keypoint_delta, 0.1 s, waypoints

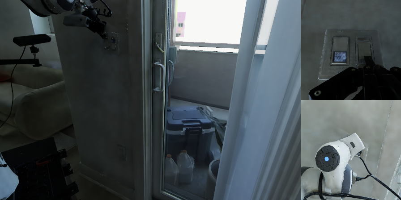R -245 62 965, 29 76 58, -88 -3 48, 1. Camera 521, 0 41 91, 100 1 0

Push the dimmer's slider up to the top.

R482493461535501482462498521
